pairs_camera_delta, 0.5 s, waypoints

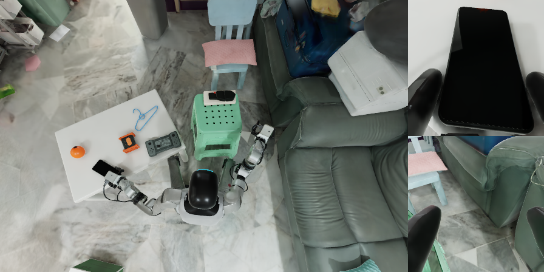R 333 -53 968, 45 -70 55, 88 44 -16, 78. L -552 228 1079, -79 -26 56, 47 -83 28, 78. Camera 1549, 1 -34 -94

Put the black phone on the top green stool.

R: position x=+0 y=+0 z=+0 rotation rx=+0.0 ry=+0.1 rz=+0.0 | L: position x=+1 y=+1 z=+2 rotation rx=+0.1 ry=+0.3 rz=-0.1 grip=-3
